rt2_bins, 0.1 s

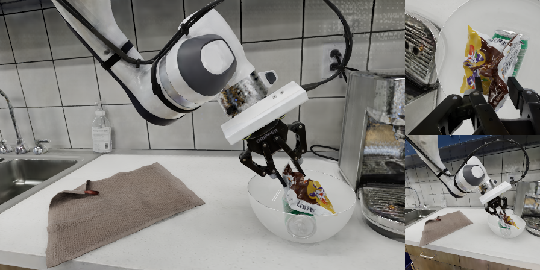R 471 -405 113, 8 -49 -87, -17 85 -49, 36. Camera -10 -343 333, 94 22 -26, 21 -98 -6

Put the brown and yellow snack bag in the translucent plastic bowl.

0 128 127 126 130 129 127 150
